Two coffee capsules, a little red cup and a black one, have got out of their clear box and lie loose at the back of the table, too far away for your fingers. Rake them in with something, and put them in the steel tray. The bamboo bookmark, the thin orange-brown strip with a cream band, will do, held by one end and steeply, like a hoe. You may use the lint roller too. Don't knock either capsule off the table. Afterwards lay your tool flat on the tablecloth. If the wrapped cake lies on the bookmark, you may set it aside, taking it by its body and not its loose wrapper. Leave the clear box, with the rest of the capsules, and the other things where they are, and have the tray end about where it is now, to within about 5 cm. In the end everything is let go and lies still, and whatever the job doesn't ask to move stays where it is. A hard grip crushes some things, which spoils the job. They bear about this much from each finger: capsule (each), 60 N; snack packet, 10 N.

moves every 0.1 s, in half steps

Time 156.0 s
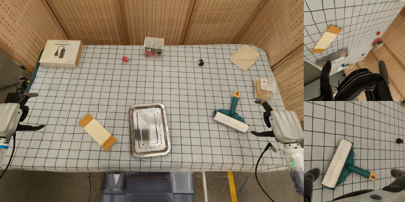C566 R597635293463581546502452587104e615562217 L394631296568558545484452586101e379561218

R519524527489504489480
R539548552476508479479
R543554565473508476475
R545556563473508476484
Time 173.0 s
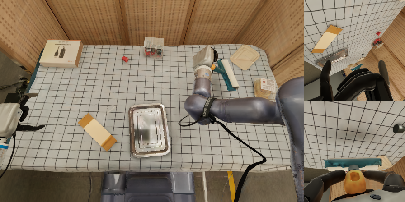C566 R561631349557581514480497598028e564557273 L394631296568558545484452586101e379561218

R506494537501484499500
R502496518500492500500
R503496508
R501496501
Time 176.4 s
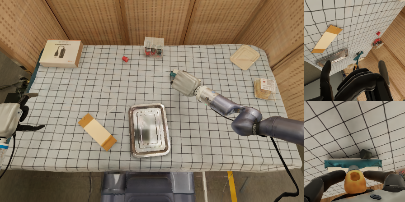C566 R534650337515590541409496542027e592568258 L394631296568558545484452586101e379561218

R484498428501470499490
R486500431501470499490
R491494446500476500490
R495486462501480499490
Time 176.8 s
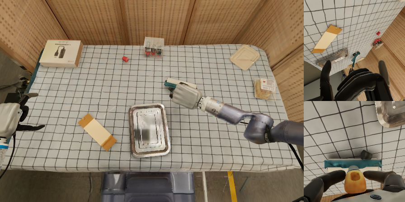C566 R531649322506590543402496521027e595562257 L394631296568558545484452586101e379561218

R503456477500496500490
R510432487500512500490
R525442463500522503490
R535468430499524501490
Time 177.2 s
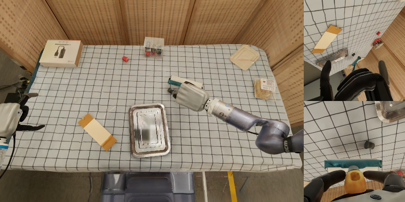C566 R534638316510589545404497528027e601554251 L394631296568558545484452586101e379561218

R540500413494524503490
R537508416496520504490
R528510440497514503490
R517506463497510503490e518512467
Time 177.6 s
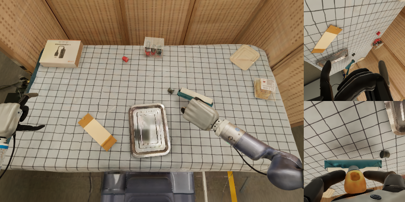C566 R541640301515589542408497539027e608555241 L394631296568558545484452586101e379561218

R505502486e510508481
R499502496
R496498501
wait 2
R511516469500496500490
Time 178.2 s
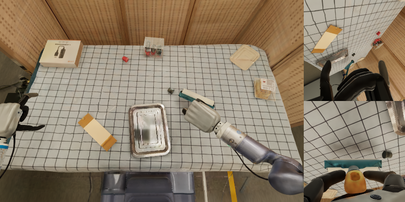C566 R542640299514590542408496540027e609557238 L394631296568558545484452586101e379561218

R522530438500494500490
R523552433501494496490
R509558448503496497490
R497570458503498497490
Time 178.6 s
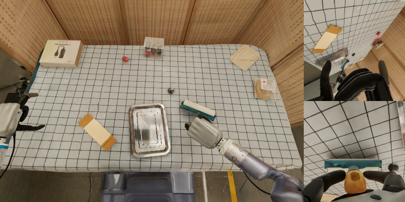C566 R545650288515589544407498537027e611564232 L394631296568558545484452586101e379561218

R490576465504498496490
R485578466
R485582463500498497490
R488578472
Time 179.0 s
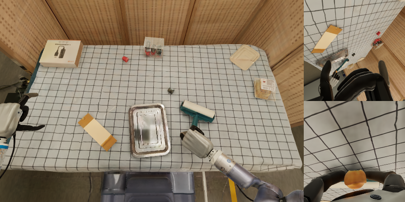C566 R544664283516587547407499536027e609578229 L394631296568558545484452586101e379561218

R490574476500500497490
R493558485
R496546490500498497490
R499530496
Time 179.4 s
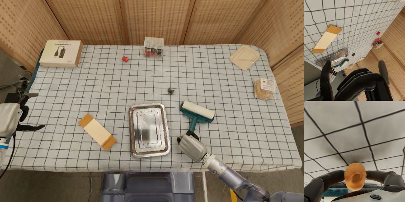C566 R543676280518586548406500535027e604588227 L394631296568558545484452586101e379561218

R499520493
R497510494500500500538
R499506496500500500538
R499504496499500501521
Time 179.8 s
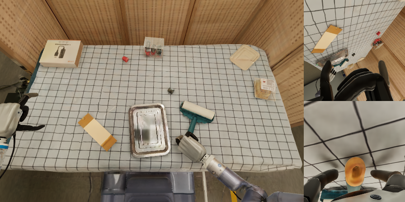C566 R542678280518586548406500535052e603590227 L394631296568558545484452586101e379561218

R500502497497500500506
hold
hold
hold
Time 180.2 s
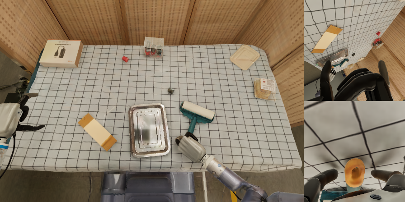C566 R542678279518586547406501535053e604589228 L394631296568558545484452586101e379561218

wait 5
R495464514497504503500
R490428527492508506500
R482430561483514512500
R477454584478518514500
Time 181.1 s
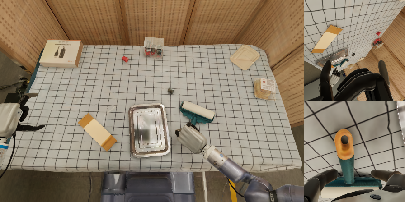C566 R540668285517590540408500540053e607581231 L394631296568558545484452586101e379561218

R470472602478520514505
R466484609478518514505
R465492614478518514505
R465496616479518513500
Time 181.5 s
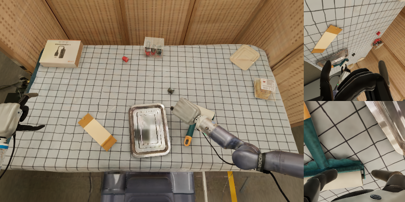C566 R534664311511597520416498555054e600577246 L394631296568558545484452586101e379561218

R460500615478516514500
R462500616479516513500
R467500605482514510505
R470500591483512509505
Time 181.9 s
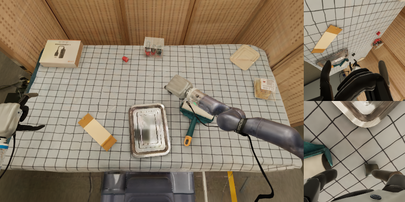C566 R527664331502600505423498564054e589578257 L394631296568558545484452586101e379561218

R482502561490508504500e451508530
R491502538496502499500
R496504516
R503500508504496496500
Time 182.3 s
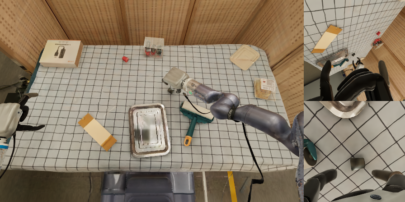C566 R524664340500600499426500567055e581577263 L394631296568558545484452586101e379561218

hold
hold
hold
hold
R503522508
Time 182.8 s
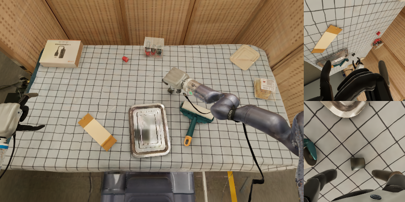C566 R525665341499600499426500568055e580577263 L394631296568558545484452586101e379561218

R502544518
R499552516501496496500
R494548509501496496500
R497542503
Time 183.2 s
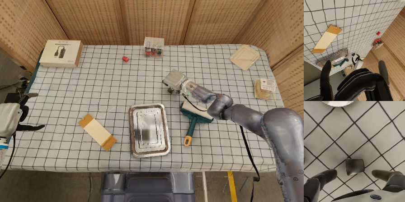C566 R525674344500600499427501568055e571581266 L394631296568558545484452586101e379561218

R496536499
R496524499
R494514497
R494506497500498500460
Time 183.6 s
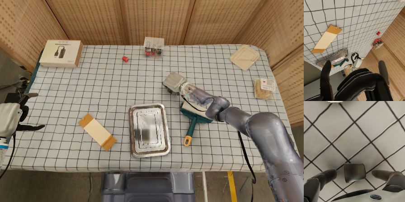C566 R525678344500600499426501568046e566585265 L394631296568558545484452586101e379561218

R494504497500498500460
R496502499500498500465
R496502499500500500478
R496500499500500500478
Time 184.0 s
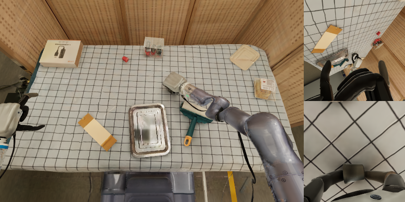C566 R525678344501600500426501567027e566585265 L394631296568558545484452586101e379561218

R494502497500500503478
hold
hold
hold
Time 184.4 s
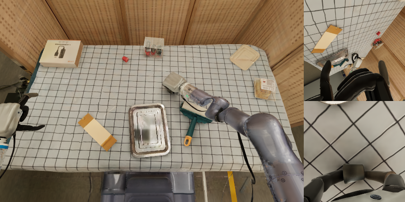C566 R525678344500600500426500567027e567585265 L394631296568558545484452586101e379561218

hold
R491470486
R483440469
R477444464497506506490
R473466459496506507490
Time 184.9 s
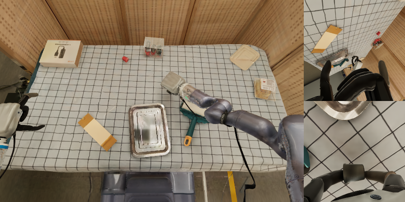C566 R522670338504600503424501565027e578582262 L394631296568558545484452586101e379561218

R455472434493504510490e516454513
R465478449492506509490e499444527
R471490435496506501490
R458494411
